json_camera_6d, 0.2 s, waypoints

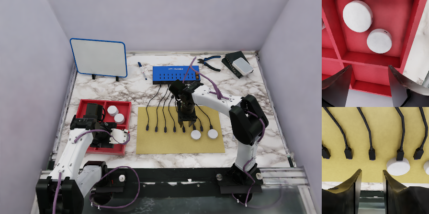R 118 79 981, 0 44 90, 100 -4 2, 33. L -266 138 930, 17 30 94, -7 95 -30, 58. Camera 962, 0 -49 -87
{"right": {"position": [0.118, 0.079, 0.981], "rotation": [-0.046, -0.899, 0.436, 0.999, -0.041, 0.021], "gripper": 0.033}, "left": {"position": [-0.266, 0.138, 0.930], "rotation": [0.982, 0.009, -0.186, -0.065, 0.953, -0.296], "gripper": 0.058}}

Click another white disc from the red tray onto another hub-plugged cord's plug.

{"right": {"position": [0.118, 0.079, 0.982], "rotation": [-0.047, -0.897, 0.440, 0.999, -0.043, 0.019], "gripper": 0.034}, "left": {"position": [-0.259, 0.146, 0.933], "rotation": [0.975, -0.005, -0.221, -0.067, 0.946, -0.316], "gripper": 0.057}}
